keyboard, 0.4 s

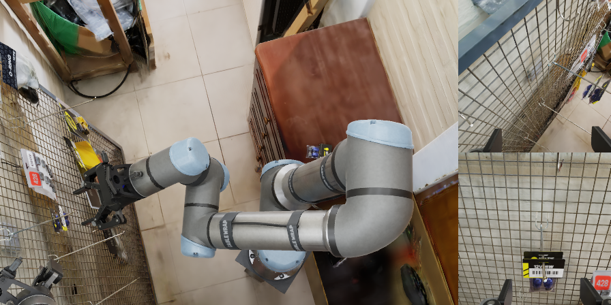R -329 1261 187, -84 47 -28, -31 0 95, 69. L -392 1152 12, -39 88 29, 58 -1 82, 87. Camera 1764, 0 97 24, 100 0 0

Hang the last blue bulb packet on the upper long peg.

R> d1 f18 w29 k3 e6 l3
